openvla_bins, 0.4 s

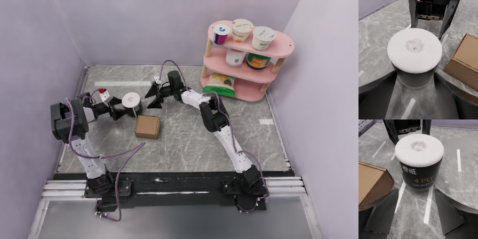R -173 -101 1074, -96 27 -4, -25 -83 51, 74. L -293 -73 1045, 86 -33 38, 49 75 -44, 72. Camera 949, 3 -51 -86

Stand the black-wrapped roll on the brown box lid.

128 128 128 128 128 128 217 128 128 128 128 128 128 214
